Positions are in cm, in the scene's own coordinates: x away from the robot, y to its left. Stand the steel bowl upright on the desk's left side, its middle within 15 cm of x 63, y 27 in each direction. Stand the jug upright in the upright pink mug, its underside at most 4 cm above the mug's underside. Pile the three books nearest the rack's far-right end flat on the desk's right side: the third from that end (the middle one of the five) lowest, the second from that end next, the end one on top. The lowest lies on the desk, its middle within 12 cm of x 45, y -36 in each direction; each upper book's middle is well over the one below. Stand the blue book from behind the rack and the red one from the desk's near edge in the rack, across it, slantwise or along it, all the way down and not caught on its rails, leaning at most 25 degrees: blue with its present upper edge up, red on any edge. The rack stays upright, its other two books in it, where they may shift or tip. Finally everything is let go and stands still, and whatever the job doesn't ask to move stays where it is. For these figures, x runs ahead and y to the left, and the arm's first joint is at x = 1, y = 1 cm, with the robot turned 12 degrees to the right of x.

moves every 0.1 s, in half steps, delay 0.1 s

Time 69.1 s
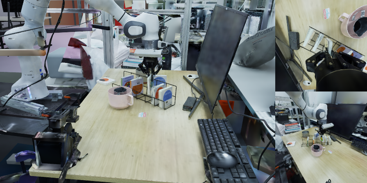C523 R518610557502600499404502528015e408494557

R481364495505500507490
R463392460505492517490
R450422426505486525490
R432466388507480536490
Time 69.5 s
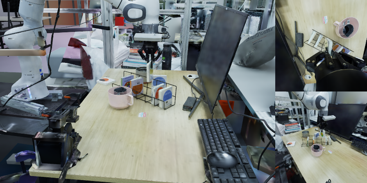C523 R515592552497600498403498525015e403490557

R423498363507476542490
R418518351507472545490
R418528348506470546490
R419530349505470548490
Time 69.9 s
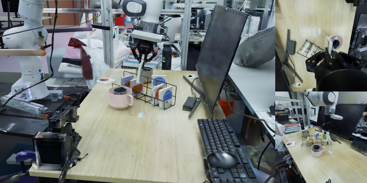C523 R501591530477597497403477512015e403492552

R418528351505470548490
R419524352505470548490
R419522352506470546490
R421532356506472546490
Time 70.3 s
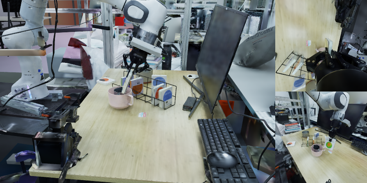C523 R489595510458590493410457499015e408497546

R423544363506474546490
R435568393504480539490
R445588422503486534490
R454606455501492527490
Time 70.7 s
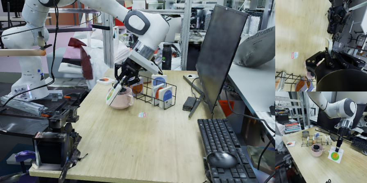C523 R476602490441580488421440487015e413505539

R459614477501496524490
R469604488500498518490
R479592491498498512490
R489570491498500506490
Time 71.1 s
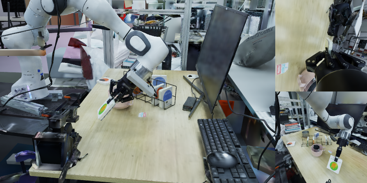C523 R469620486432572487430430484015e418513536

R498552493
R498542496
R498538499
R498528499
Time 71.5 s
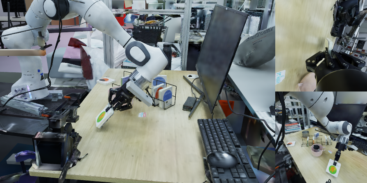C523 R468626486431571487431430483015e420517535

R498518499
R498510499
R500506497
R500506497
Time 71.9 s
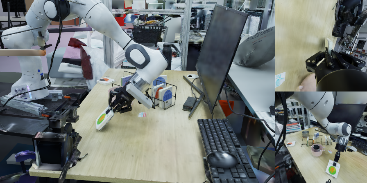C523 R468628486431571487431430483015e421518535

R500506497
R498506499
R498504499
hold
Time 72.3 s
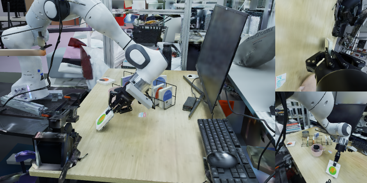C523 R468629485431571486431430485015e421518535

hold
hold
hold
hold
R511514499500500500526
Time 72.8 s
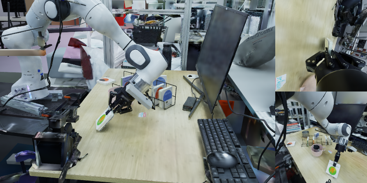C523 R468629485431571486431429486015e421519535

R524530499500500500526
R530544501500500500525
R534554502500500500517
R537550505500500500508
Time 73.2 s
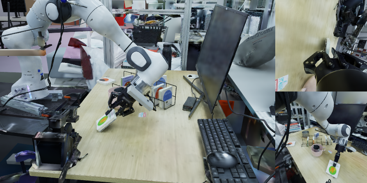C523 R470633486431571486431429485041e423522535

R539544506
R543528507
R548514508
R549502509
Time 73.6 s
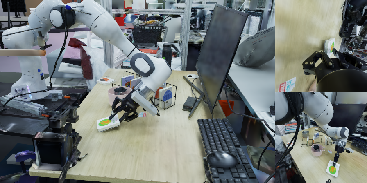C523 R475639487432572484430430485041e426528535

R550494512
R535466513504504495500
R523442513506504489500
R514396511510504478500
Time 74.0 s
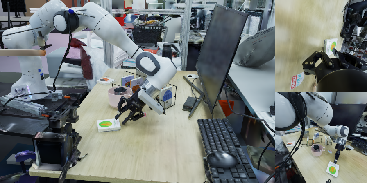C523 R480637487433572483429431486041e427531536

R507358513514504470500
R508330522517506460500
R505316532518506455500
R521340566514518452500
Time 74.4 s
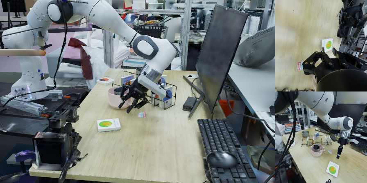C523 R486617487446583487418445487041e420516537

R537368597508528452500
R560424629503542456500
R579468644498554462500
R587500650497562466500
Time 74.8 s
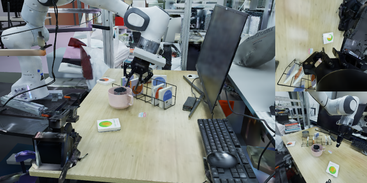C523 R495600498464593494407464499041e411502540

R591516651497564469500
R591516649497566469500
R590510646497568469500
R590506643497568469500
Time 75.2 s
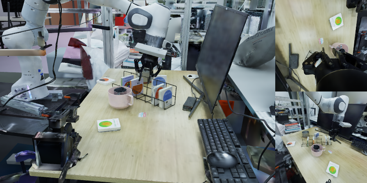C523 R510602520480598499406481529041e412500546

R588504642496568471500
R580528624497560475500
R574554609498552477500
R541570570500536484500
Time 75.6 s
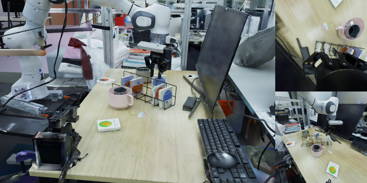C523 R525604540495600499418496558041e414501552

R518580535502522491500
R501558508503512497500
R497530495503508500500
R498508496
